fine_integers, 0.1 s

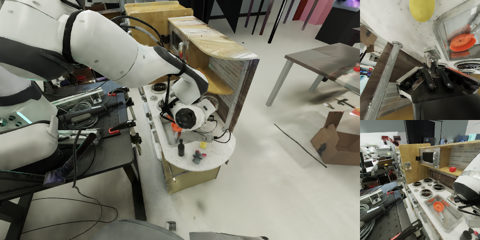R 703 -58 82, 47 59 -66, -85 51 -15, 26. Camera 431 -603 662, 19 68 -71, 96 -27 0
70313,-5809,8249,-12081,19727,3651,2589

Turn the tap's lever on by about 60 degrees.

70394,-5710,8510,-11878,19758,3869,3446
